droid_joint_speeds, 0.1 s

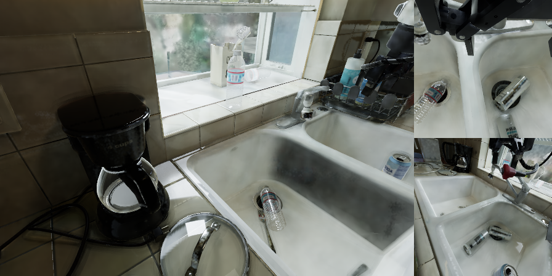R joints -5 -24 -4 -133 -6 119 3, 467 -92 205, 16 -7 -98, -16 -99 5, 88. Camera 283 603 393, 70 -48 -53, -56 -83 0

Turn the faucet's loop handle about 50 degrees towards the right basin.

[-0.06, 0.44, 0.06, 0.51, -0.02, 0.07, 0.45, 0.00]
